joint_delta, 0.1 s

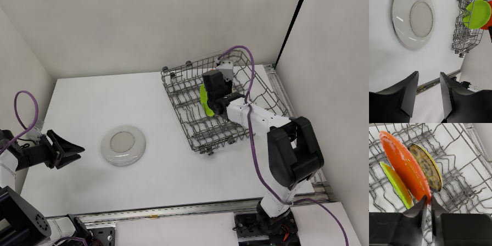R joints 22 99 71 -8 40 14, 462 -231 172, 81 -37 -45, -32 -93 18, 6. L joints 34 75 52 -52 53 -4, 254 313 166, 58 -58 -58, 22 -57 79, 39. Camera -118 -34 846, 56 -3 -83, -8 -100 -2

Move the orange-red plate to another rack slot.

R506543457560521523494 L500500500500500500501
